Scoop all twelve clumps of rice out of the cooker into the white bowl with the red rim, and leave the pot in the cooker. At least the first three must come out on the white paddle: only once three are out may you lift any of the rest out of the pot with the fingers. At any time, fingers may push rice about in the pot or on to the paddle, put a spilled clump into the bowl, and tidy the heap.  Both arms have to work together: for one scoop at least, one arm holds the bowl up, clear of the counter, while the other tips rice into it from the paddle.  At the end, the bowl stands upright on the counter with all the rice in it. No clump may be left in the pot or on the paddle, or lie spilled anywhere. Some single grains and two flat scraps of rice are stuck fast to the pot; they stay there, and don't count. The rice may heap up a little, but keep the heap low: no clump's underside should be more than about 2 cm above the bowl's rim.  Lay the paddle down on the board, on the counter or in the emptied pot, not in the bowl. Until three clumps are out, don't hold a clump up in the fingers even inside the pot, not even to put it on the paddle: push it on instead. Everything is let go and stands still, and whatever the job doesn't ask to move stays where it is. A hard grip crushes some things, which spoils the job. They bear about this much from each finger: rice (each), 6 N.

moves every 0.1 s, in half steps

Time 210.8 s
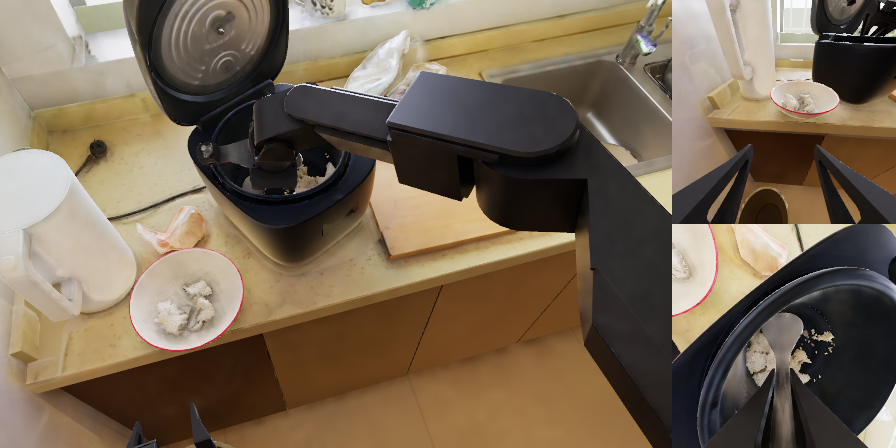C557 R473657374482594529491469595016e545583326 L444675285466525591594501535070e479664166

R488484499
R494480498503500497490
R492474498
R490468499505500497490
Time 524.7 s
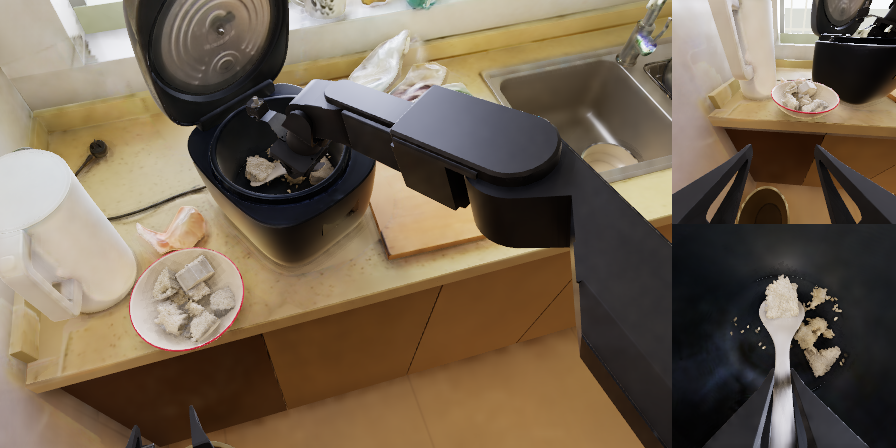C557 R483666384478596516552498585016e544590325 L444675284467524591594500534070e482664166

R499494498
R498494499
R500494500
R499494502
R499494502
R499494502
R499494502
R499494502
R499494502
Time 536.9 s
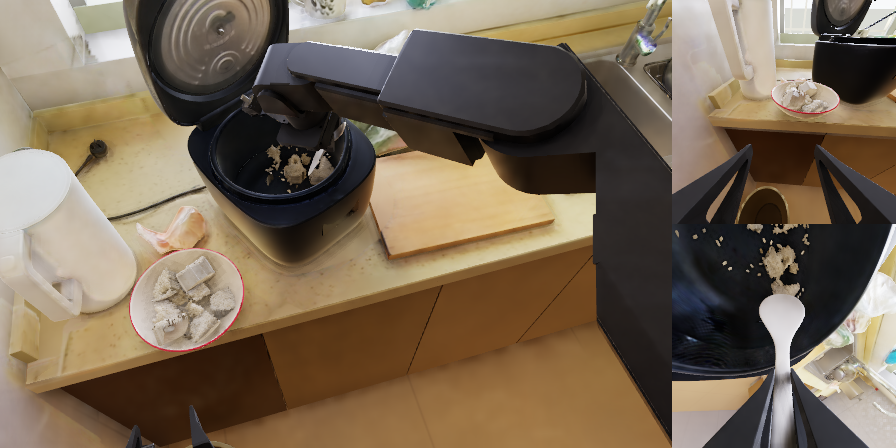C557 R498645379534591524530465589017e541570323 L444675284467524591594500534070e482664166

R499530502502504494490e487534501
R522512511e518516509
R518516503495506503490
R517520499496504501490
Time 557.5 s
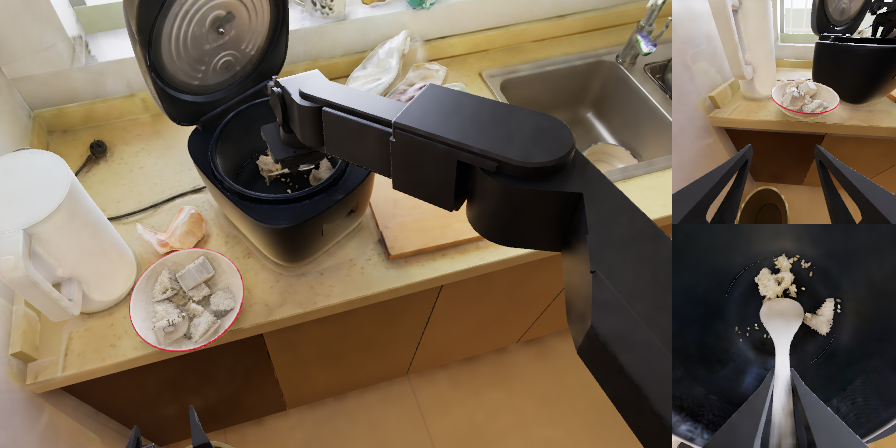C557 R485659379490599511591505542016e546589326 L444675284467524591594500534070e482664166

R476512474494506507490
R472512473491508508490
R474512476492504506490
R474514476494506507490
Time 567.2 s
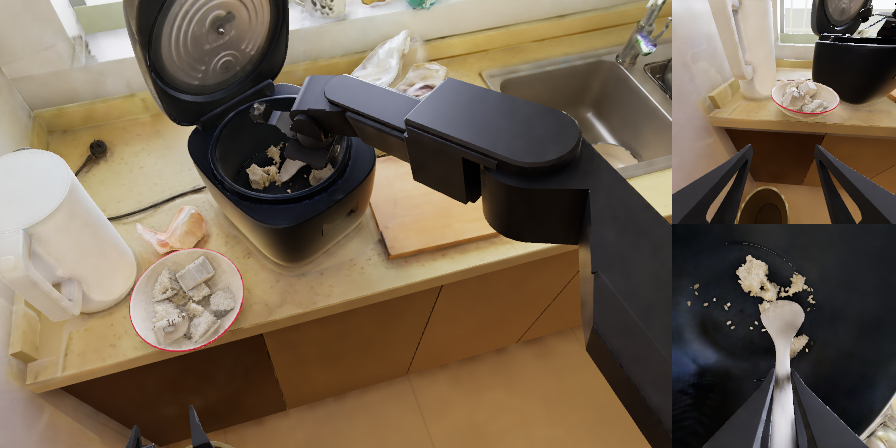C557 R491663388494596527535477591017e549588327 L444675284467524591594500534070e482664166

R505468483479518507490
R504464487480524517490
R501468484481530524490
R494470477479534523490
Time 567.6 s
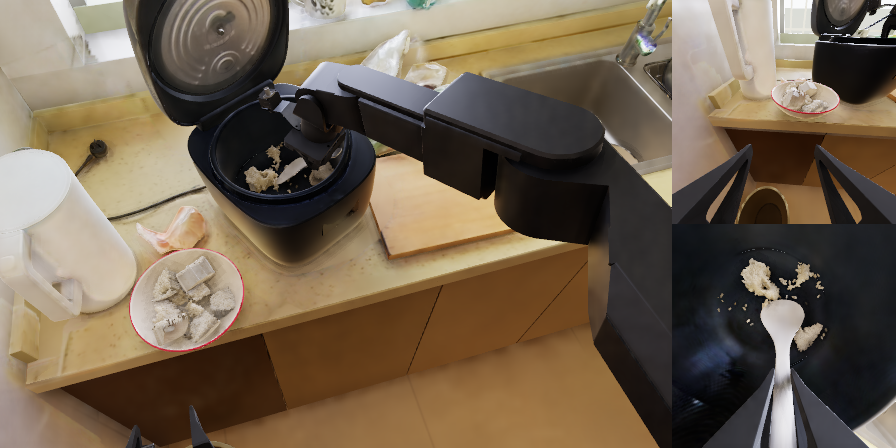C557 R492659384488598513554496584017e554588328 L444675284467524591594500534070e482664166

R483476466479534521490
R478486462482536520490
R470490458480534519490
R463490456480534517490
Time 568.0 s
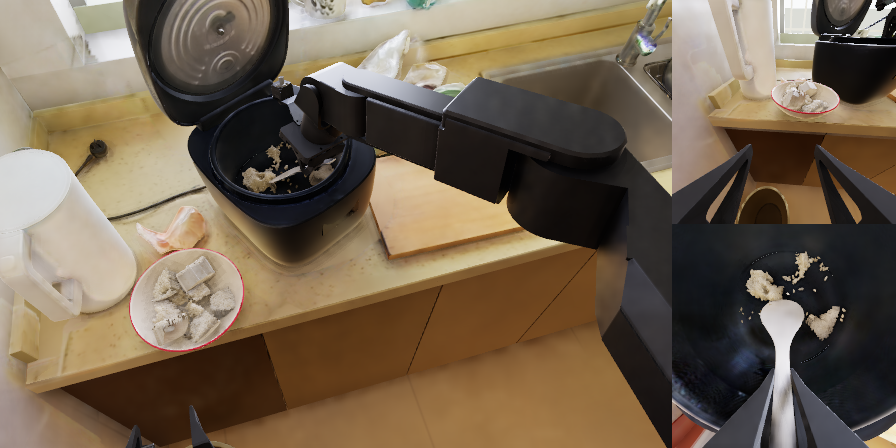C557 R489657378478597505576514563017e560590329 L444675284467524591594500534070e482664166

R458490459479534515490
R454490458479532515490
R444496463481532509490
R434498460481530507490
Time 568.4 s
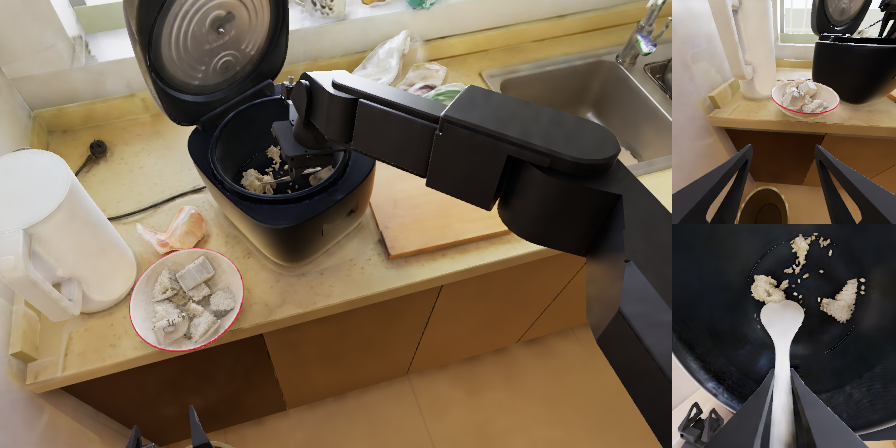C557 R484656373472596500590526536016e558592329 L444675284467524591594500534070e482664166

R430506467480522505490
R427516473480512503490
R436516471487502502490
R448510464493496502490
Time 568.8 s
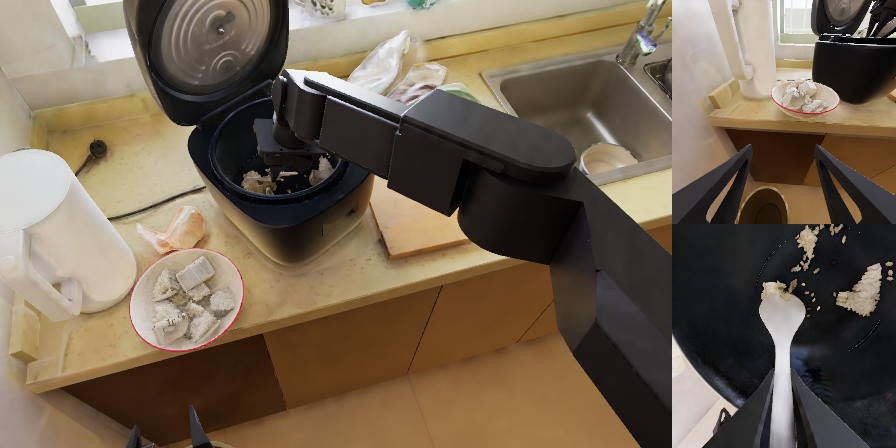C557 R477656372471596496593529524017e548593327 L444675284467524591594500534070e482664166

R478508475493496502490
R488508484496496501490
R488506484
R489506486
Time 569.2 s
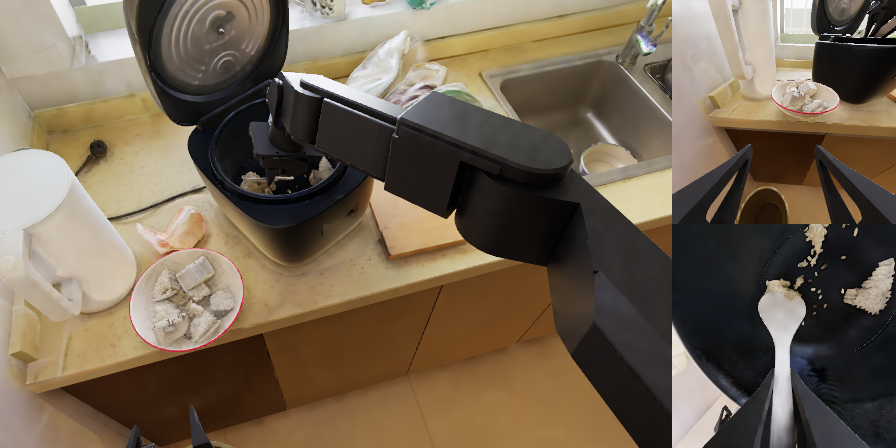C557 R476657371471595495592530525017e547593326 L444675284467524591594500534070e482664166

R489506486
R491506489
R491504489
R492504491
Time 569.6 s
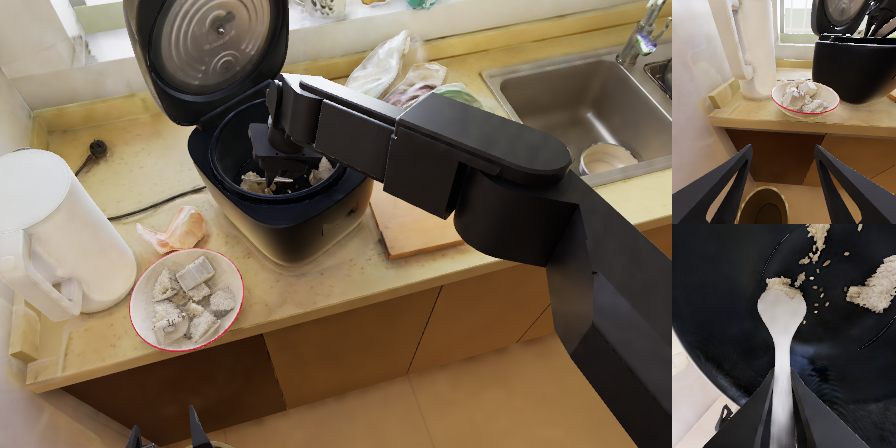C557 R475657371471595494592530525017e547593326 L444675284467524591594500534070e482664166

R492502491
R495500494
hold
hold
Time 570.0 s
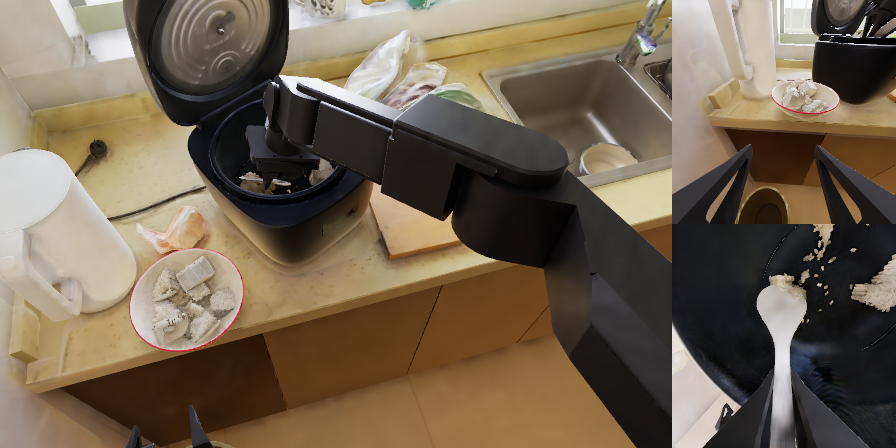C557 R474657370471595493592530525016e547593326 L444675284467524591594500534070e482664166

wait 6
R502494501
R504490499
R508484500
R512480501
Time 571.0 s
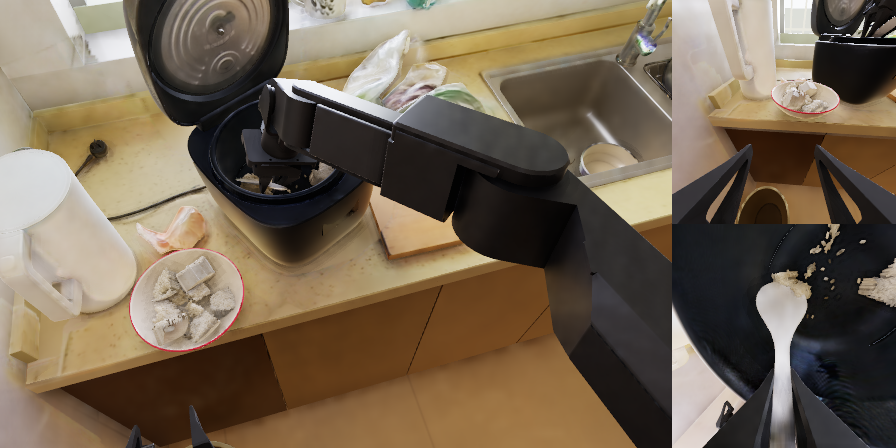C557 R473657367471595492592530526016e547593326 L444675284467524591594500534070e482664166

R516480509
R521478514
R522474517
R524472519502506501490
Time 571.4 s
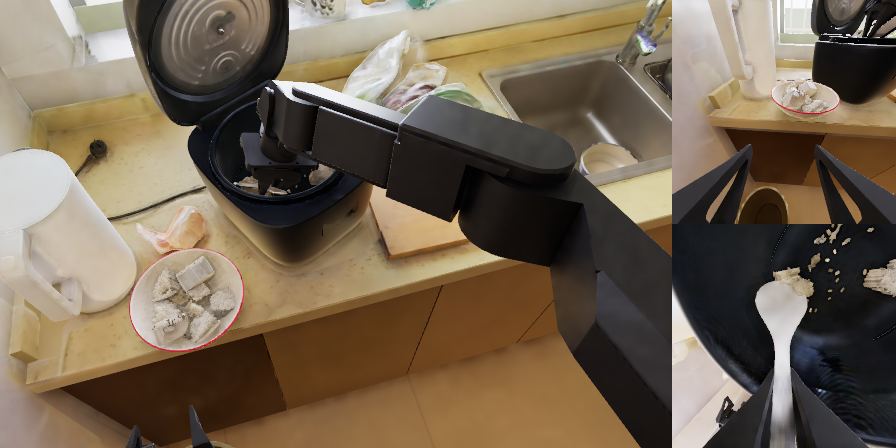C557 R473656365471595490591530527016e549593327 L444675284467524591594500534070e482664166

R524472519502506501490
R524470517504504501490
R500500500500500500490
R500500500
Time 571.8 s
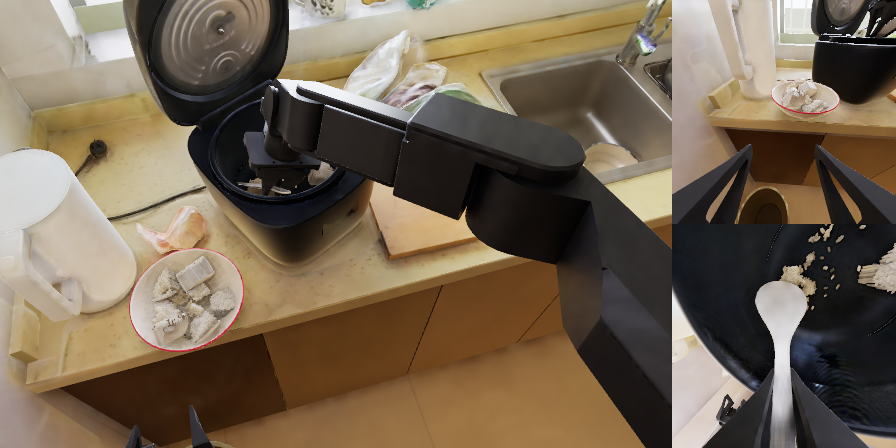C557 R475655364471595490591530527016e551593327 L444675284467524591594500534070e482664166

R501496504
R501496504
R501496504
R504492514
R509488526
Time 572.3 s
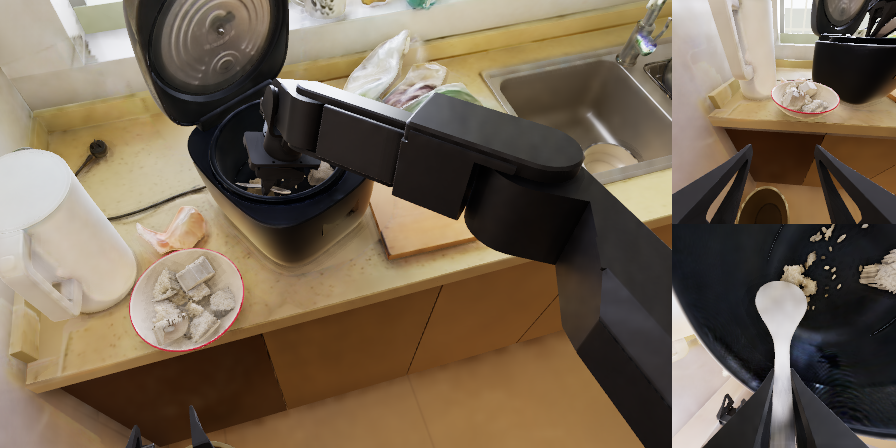C557 R475655364471595489591531527016e550593327 L444675284467524591594500534070e482664166

R517476536
R522464546504506499490
R527442551506506500490
R529420556508508500490
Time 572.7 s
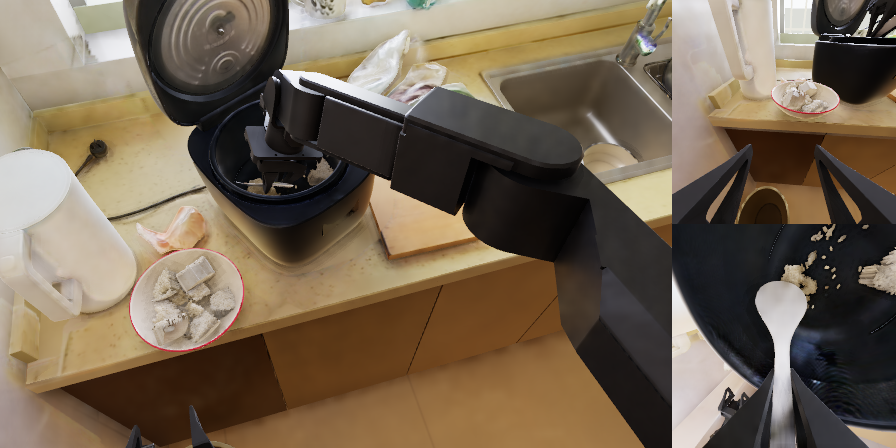C557 R475652365471595486590532529016e550591327 L444675284467524591594500534070e482664166

R538416548519500491490
R548426537528494483490
R559434527535488481490
R558430521535486481490e548422506
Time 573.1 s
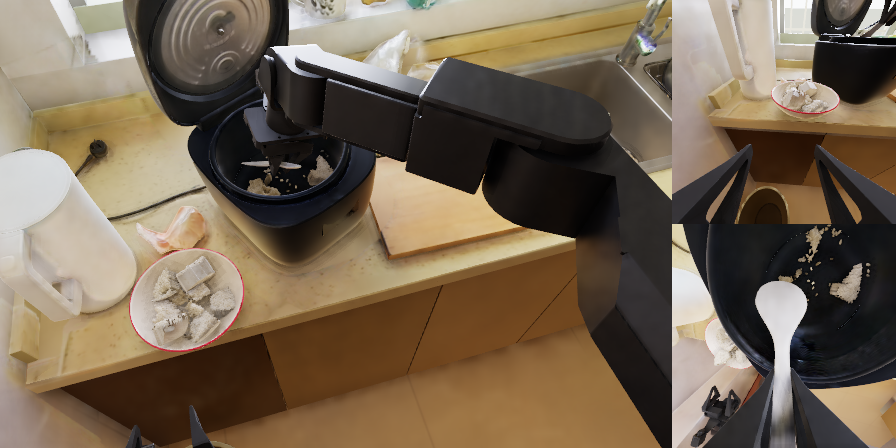C557 R480643366482598497590518540016e554582328 L444675284467524591594500534070e482664166

R565418519534488485490e559414505
R572406519537488488490
R578408518536490492490
R581416515531492492490
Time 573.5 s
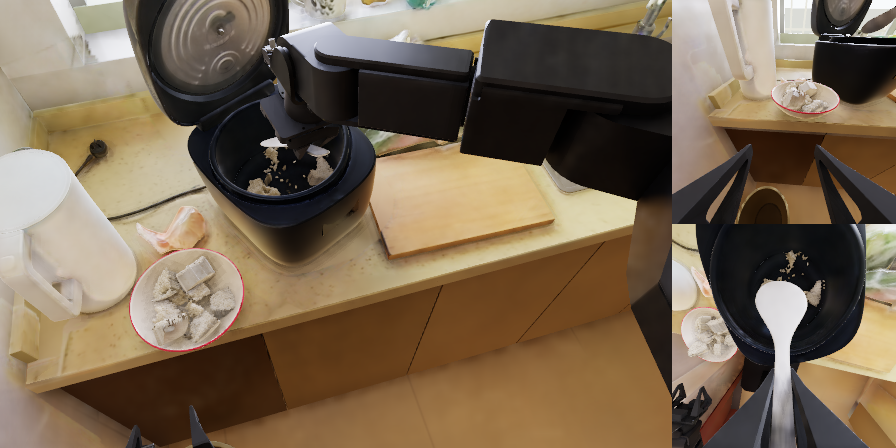C557 R489632365489599512587503550016e563571329 L444675284467524591594500534070e482664166

R602446523523490498490
R628474531518488503490
R659496542513492504490
R657500539512492503490
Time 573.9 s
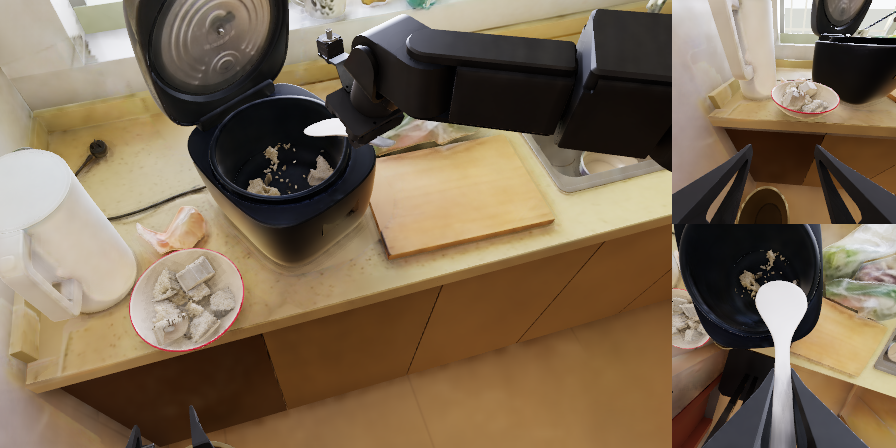C557 R512628367486597521579498561016e588567328 L444675284467524591594500534070e482664166

R647504532512490503490
R644508529510488503490
R650514529510492503490
R653514532510496501490
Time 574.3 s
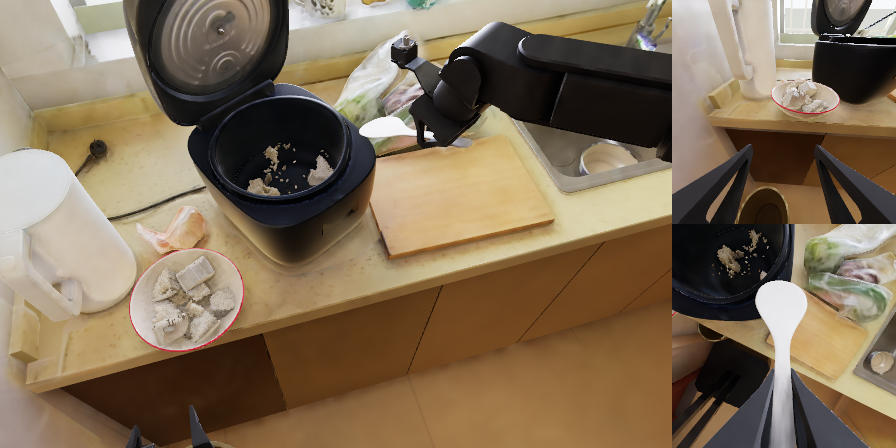C557 R536631369480595524570496572016e612570321 L444675284467524591594500534070e482664166

R643530525512502503490
R631546521515510506490
R611572505512516508490e583552451
R596586499514524508490e569558455
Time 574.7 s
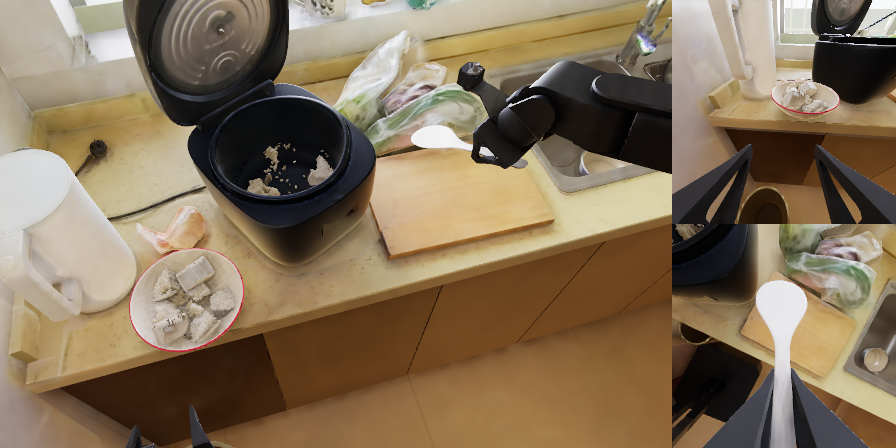C557 R556643371477591533573494568016e628576313 L444675284467524591594500534070e482664166

R574590490516526511490
R567582490518526509490
R567584492516528511490
R571590491516528509490
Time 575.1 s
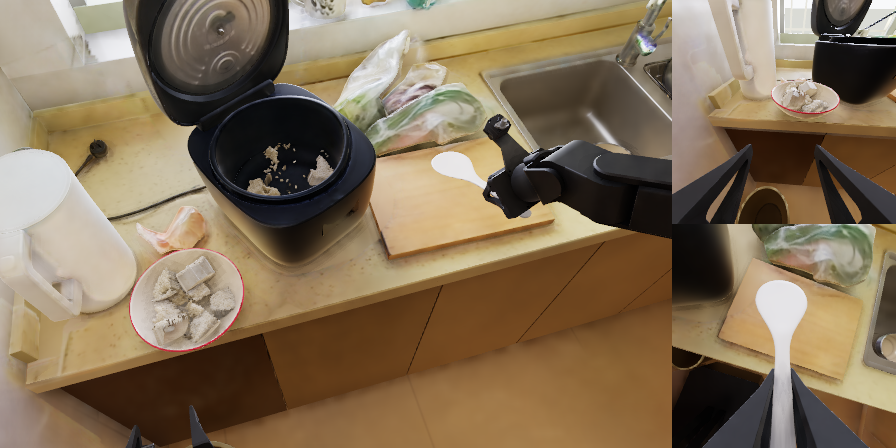C557 R564662368475585547584495554016e634588308 L444675284467524591594500534070e482664166

R573590492516528509490
R569586491514526508490e525558470
R558568500511520505490e518552474
R549554512512514503490
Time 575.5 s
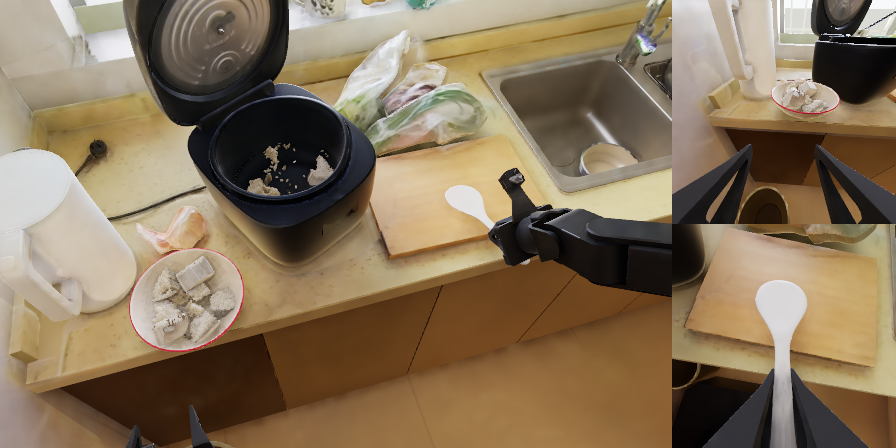C557 R570681362474580554590499544016e637600305 L444675284467524591594500534070e482664166

R542534529514512502490
R533530530512510501490
R522520523508506500490
R521502521505504497490
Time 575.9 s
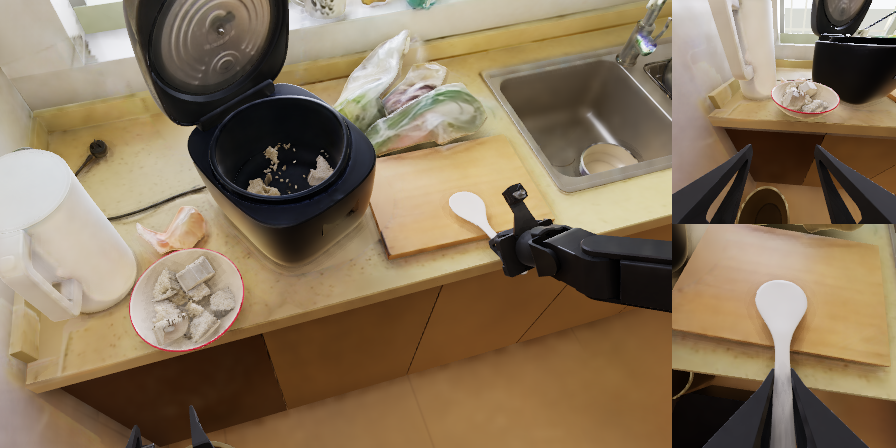C557 R572688363474577558591499542016e636604304 L444675284467524591594500534070e482664166

R523486528507506498490
R525484530509506498490
R525484528507506498490
R526486526507506496490
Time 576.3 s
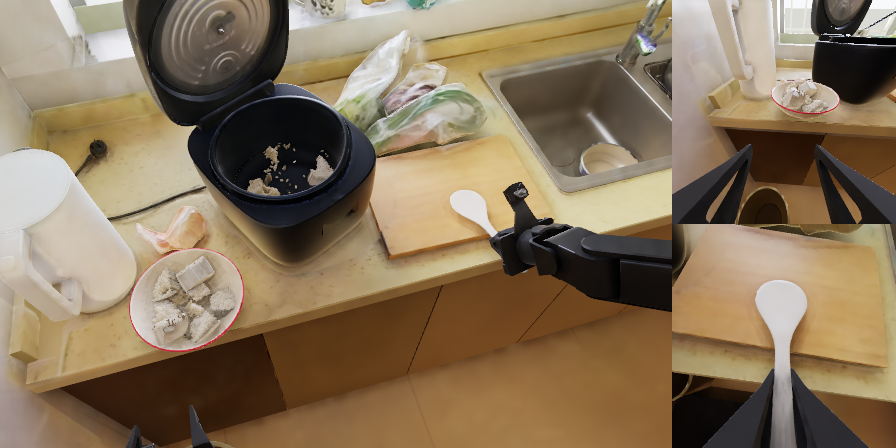C557 R573688364475577559591499541016e636604304 L444675284467524591594500534070e482664166

R521486523507504498490
R513490514
R511490512
R510490509
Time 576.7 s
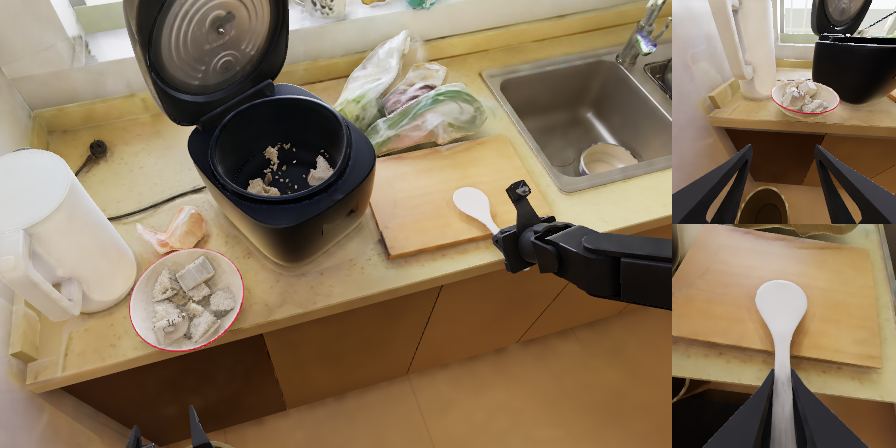C557 R574687365475576560591498540016e636604304 L444675284467524591594500534070e482664166

R508492509
R505492506
R501496502
hold
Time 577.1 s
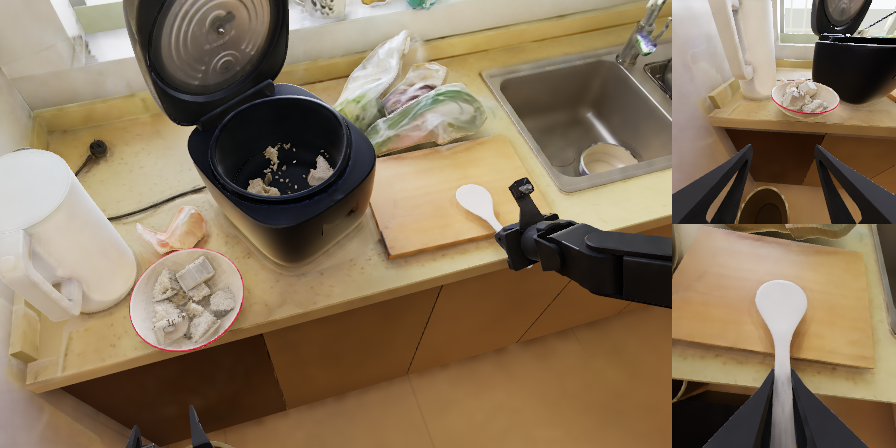C557 R575687366476576560592497540016e637603304 L444675284467524591594500534070e482664166

hold
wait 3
R498506499
R498512499
R499516498
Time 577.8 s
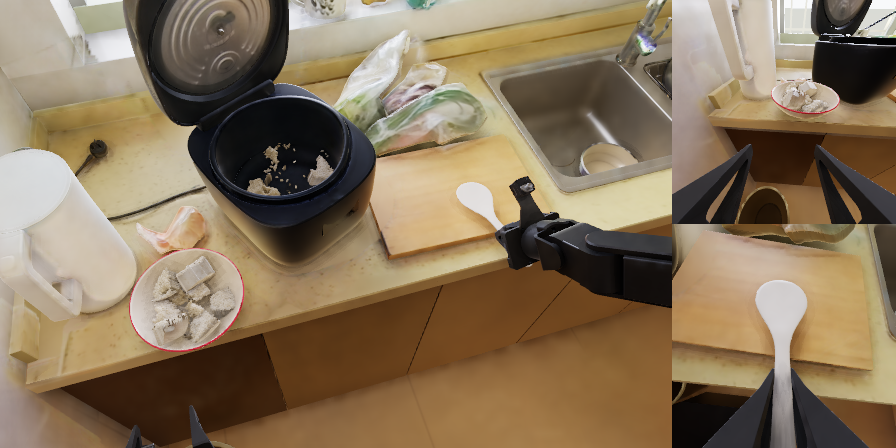C557 R575686367476575562592497539016e637603304 L444675284467524591594500534070e482664166

R500522494
R496528491
R495530490498500499490
R492536485
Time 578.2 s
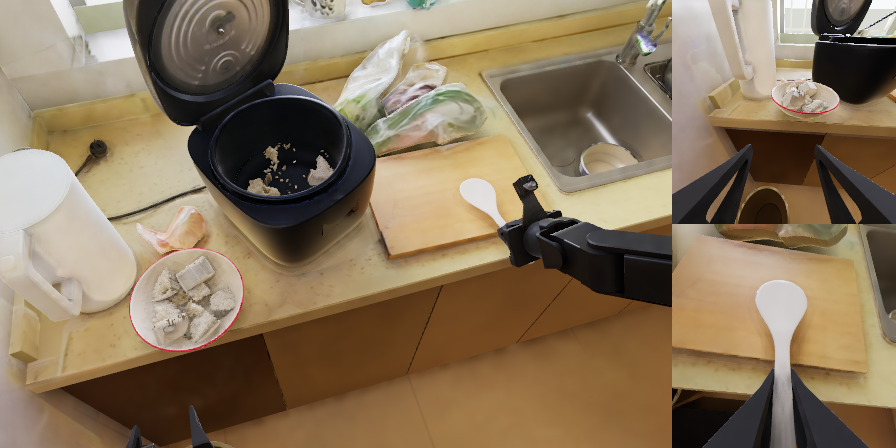C557 R577687368477574563592496539016e637604304 L444675284467524591594500534070e482664166

R487540480496496501490
R487536482
R492538483
R489540482
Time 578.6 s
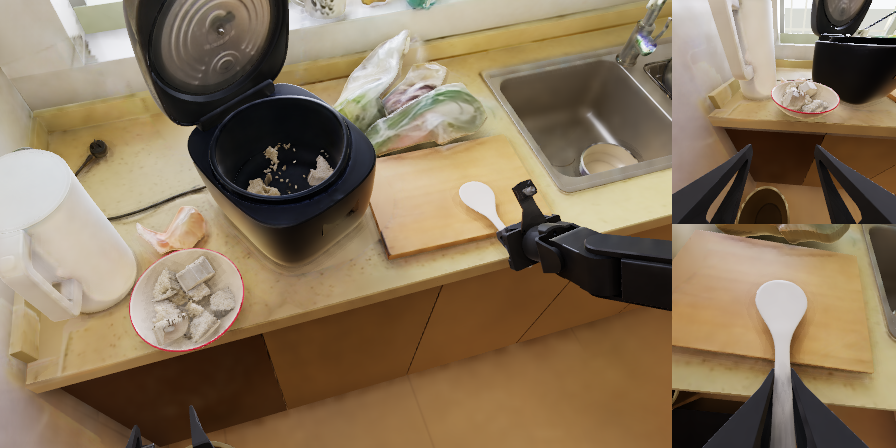C557 R577689368476573564592496539016e636605304 L444675284467524591594500534070e482664166

R487540482496498501490
R487534482
R489528482
R489524482
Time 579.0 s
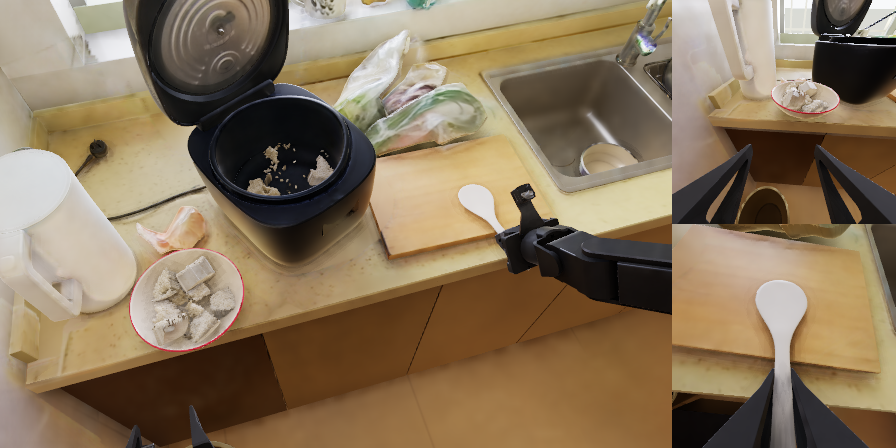C557 R577691368476573564592496539016e636606304 L444675284467524591594500534070e482664166

R487522482
R489518486
R496510493
R499508496
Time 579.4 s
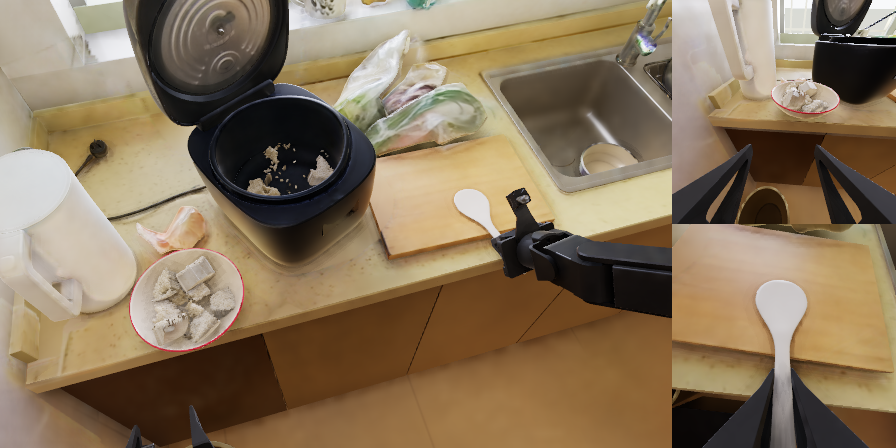C557 R575693367475573563592497540016e635607304 L444675284467524591594500534070e482664166

R499506496
R499506496
R500500500
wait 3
R500500500500500500514
R500500500502500501513
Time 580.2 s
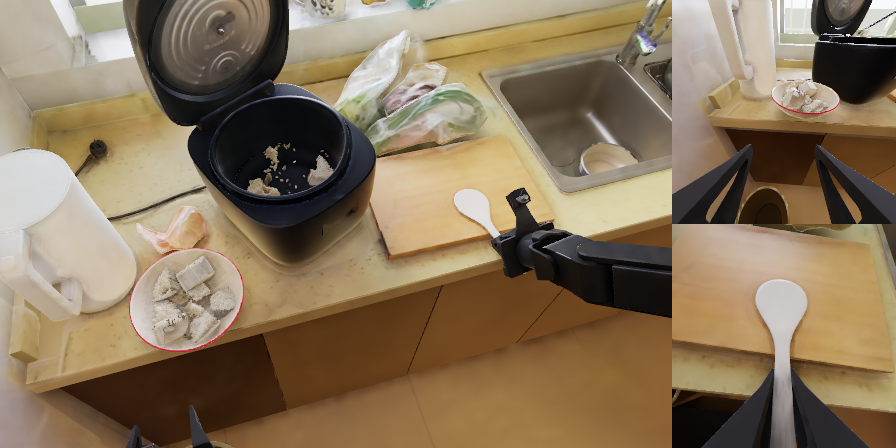C557 R575693366475574563592497540017e635607304 L444675284467524591594500534070e482664166

R500500500502500501512
hold
R501496502
R501496502
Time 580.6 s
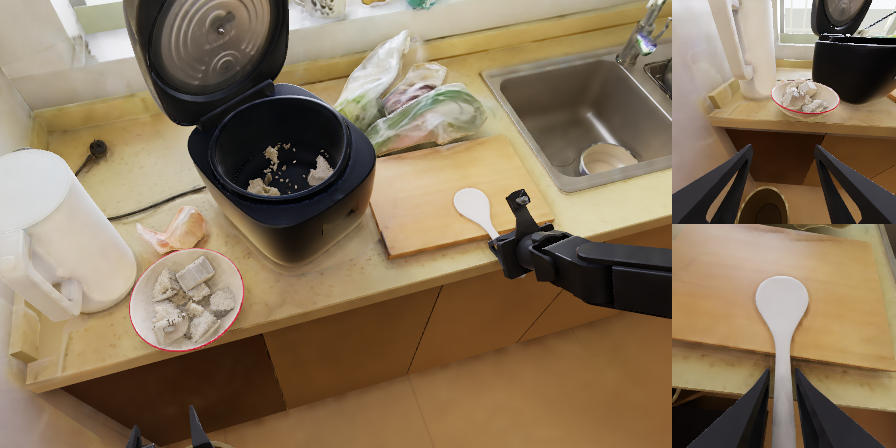C557 R575693366475574563592497540028e635608304 L444675284467524591594500534070e482664166

hold
R498496506515500506500
R497494512528500512500
R501504502528500512500
R503502505530500513500
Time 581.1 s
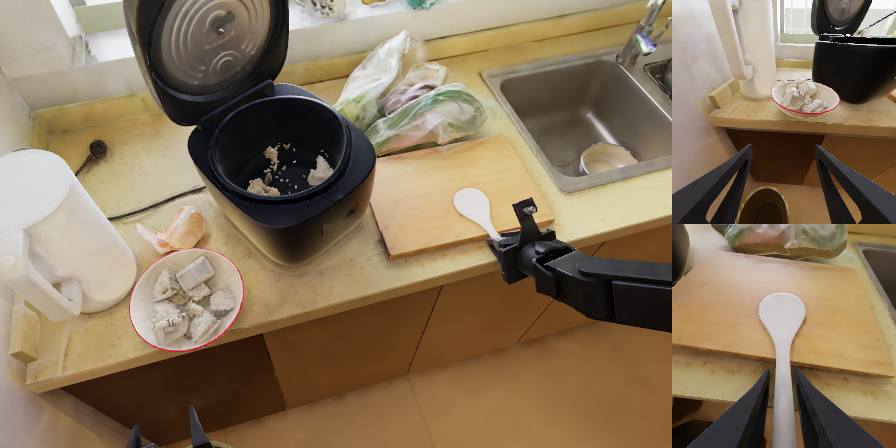C557 R575692368469558575592497540028e635611302 L444675284467524591594500534070e482664166

R500498506532500513500
R499502504532500513500
R500506500517500507500
R502506501
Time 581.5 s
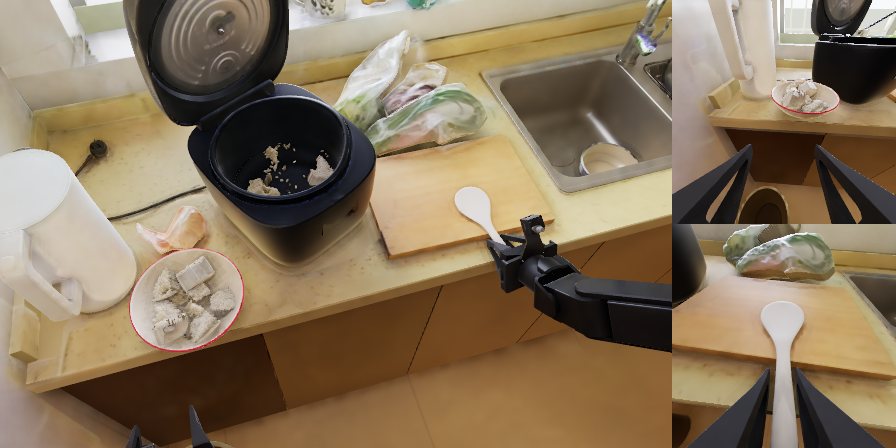C557 R574693367465543584592497539028e635616300 L444675284467524591594500534070e482664166

R500494508
R500492508
R500492508
R500490508
R498494506
